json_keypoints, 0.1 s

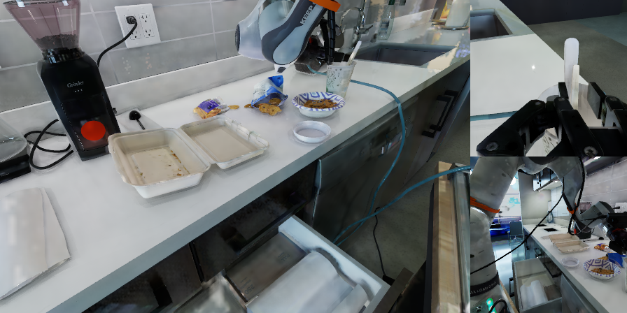R 429 -346 132, -61 -75 -25, -78 63 0, 24. Camera 239 466 301, 52 -65 -56, -81 -58 -8
{"arm": {"points": [501.5, -255.8, 162.6, 445.6, -359.9, 132.0, 411.5, -332.4, 132.1]}}

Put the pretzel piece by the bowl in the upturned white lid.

{"arm": {"points": [514.8, -239.6, 173.4, 458.5, -343.2, 142.1, 424.5, -315.5, 142.1]}}
